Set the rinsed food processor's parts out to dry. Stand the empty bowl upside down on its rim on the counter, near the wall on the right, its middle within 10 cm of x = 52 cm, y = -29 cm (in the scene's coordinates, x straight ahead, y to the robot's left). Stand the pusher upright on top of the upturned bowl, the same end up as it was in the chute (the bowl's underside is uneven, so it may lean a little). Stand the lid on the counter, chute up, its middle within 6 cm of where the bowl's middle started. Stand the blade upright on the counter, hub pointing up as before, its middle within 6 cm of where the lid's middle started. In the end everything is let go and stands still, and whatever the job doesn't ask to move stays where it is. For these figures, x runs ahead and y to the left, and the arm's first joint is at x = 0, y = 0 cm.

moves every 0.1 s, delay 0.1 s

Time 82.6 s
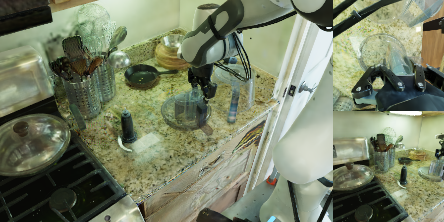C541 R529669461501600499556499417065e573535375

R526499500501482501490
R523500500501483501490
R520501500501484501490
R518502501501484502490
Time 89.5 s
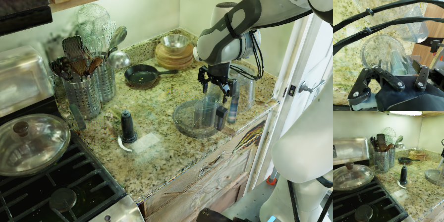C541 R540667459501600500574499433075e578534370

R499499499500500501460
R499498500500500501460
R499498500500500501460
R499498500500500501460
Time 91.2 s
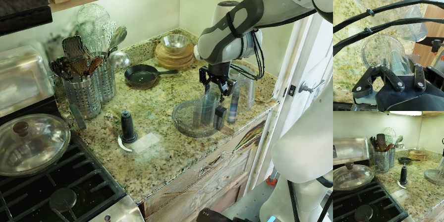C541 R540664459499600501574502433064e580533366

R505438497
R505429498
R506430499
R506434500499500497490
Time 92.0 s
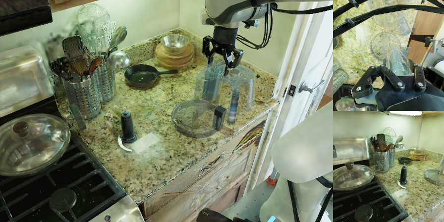C541 R539635458495600502574505433064e589534352

R506499503498501494490
R506499504499501494490
R504499505499501495490
R502499505499502497490
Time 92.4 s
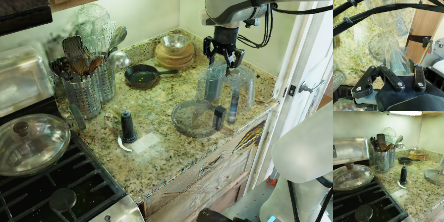C541 R541635458498600501575502434064e589534352

R501499504
R501500503
R502500502
R502500500
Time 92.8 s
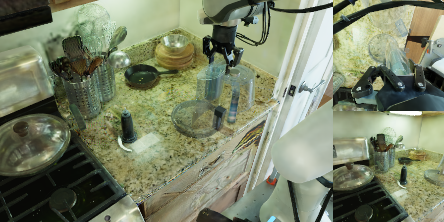C541 R541635459500600500574500433064e587533354

hold
hold
hold
hold
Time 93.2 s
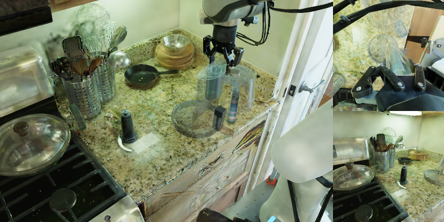C541 R541635459500600500574500432064e587533354

hold
hold
hold
hold
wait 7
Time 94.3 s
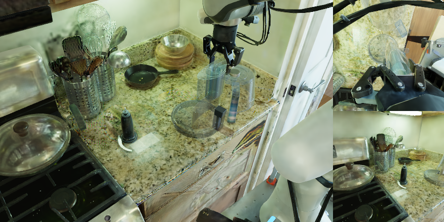C541 R541635459500600500574500432064e587533353

hold
hold
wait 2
R504500507500507500490
R509500514500515500490
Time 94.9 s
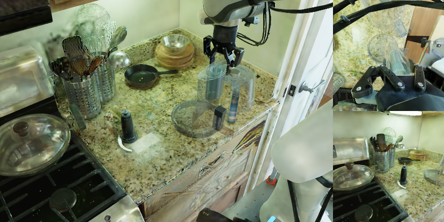C541 R541635458500600500573500432064e587533353

R514500520500522500490
R515500524500525500490
R514500528500527500490
R512501530500527500490
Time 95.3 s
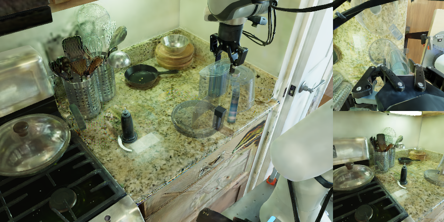C541 R547635461500600500556500417064e587533354

R512502532500528500490
R511502533500528500490
R511502533500528500490
R511502534500528500490
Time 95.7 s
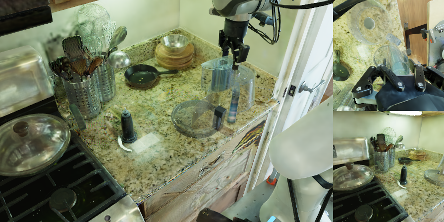C541 R552634467501600500532500405064e585533357

R512502534500528501490
R512503534500528501490
R512503534500528501490
R512503534500528501490
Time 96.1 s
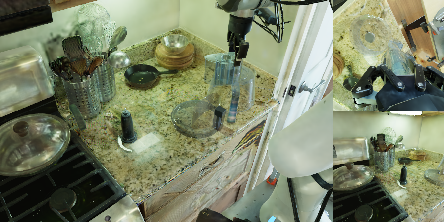C541 R557634473501600500506500400064e583533361

R512503534500528501490
R512503534500528501490
R513503534500528501490
R513504534499528501490
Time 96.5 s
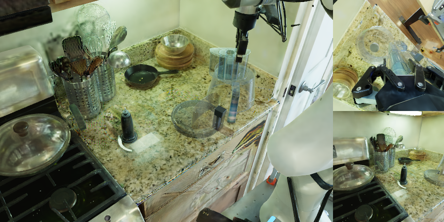C541 R561634479501600501479501402064e582533366

R513504534499528501490
R513504534499528500490
R513504533499528500490
R513505532499528500490
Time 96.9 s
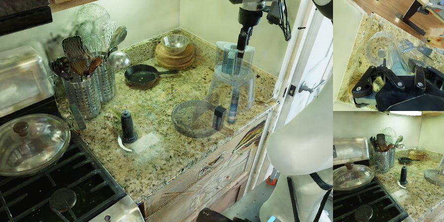C541 R566634486500600501453501412064e581534371

R512509529499526500490
R511512526499524500490
R508513522499519500490
R503514518499513501490
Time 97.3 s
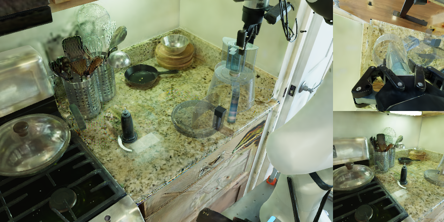C541 R570635491501600500434501425064e580535375

R500514514499508501490
R498514512500505501490
R497514512501503500490
R498512512
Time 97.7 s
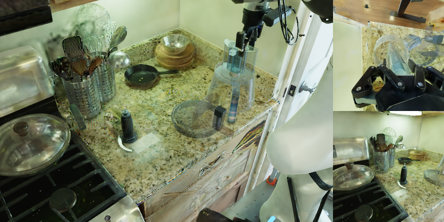C541 R570638491500600499431499428064e580535378

R498512511
R498513510
R498512510501502500521
R498511509501502500521
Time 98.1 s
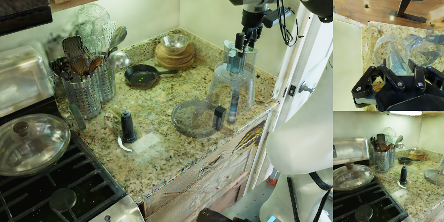C541 R570639492500600499431499428064e580535378

R498510509501502500521
R498509509501502500515
R498509508501502500506
R498509508
